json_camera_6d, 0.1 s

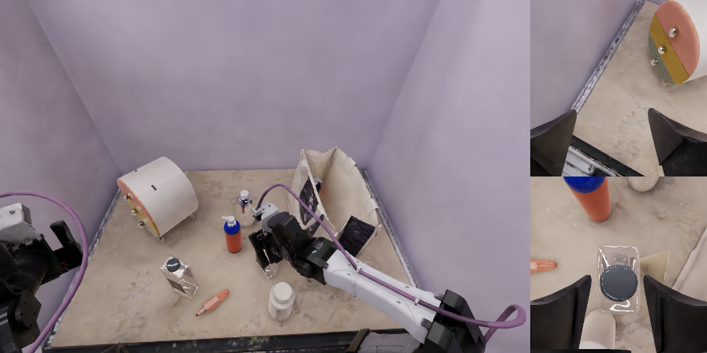R 7 213 743, -45 2 89, 81 -41 42, 63. L -464 170 536, -47 -26 84, 86 -35 37, 87. Camera 839, 2 -70 -71
{"right": {"position": [0.007, 0.213, 0.743], "rotation": [-0.375, -0.911, -0.172, 0.808, -0.412, 0.422], "gripper": 0.063}, "left": {"position": [-0.464, 0.170, 0.536], "rotation": [-0.200, -0.898, -0.391, 0.858, -0.353, 0.372], "gripper": 0.087}}

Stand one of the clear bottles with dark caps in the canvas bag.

{"right": {"position": [0.006, 0.214, 0.747], "rotation": [-0.382, -0.910, -0.163, 0.808, -0.414, 0.420], "gripper": 0.056}, "left": {"position": [-0.464, 0.170, 0.536], "rotation": [-0.201, -0.898, -0.391, 0.858, -0.354, 0.372], "gripper": 0.087}}
